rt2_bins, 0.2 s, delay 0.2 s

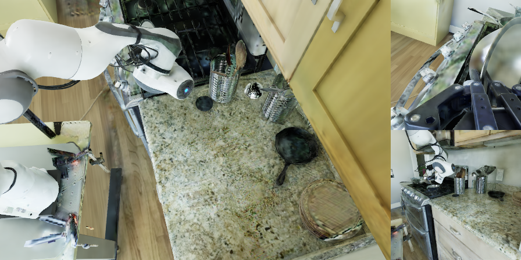R 415 478 178, -46 83 -32, 84 52 16, 7. Camera 561 -267 945, 4 44 -90, 100 -8 1

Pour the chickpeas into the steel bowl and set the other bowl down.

0 131 112 126 127 116 132 254
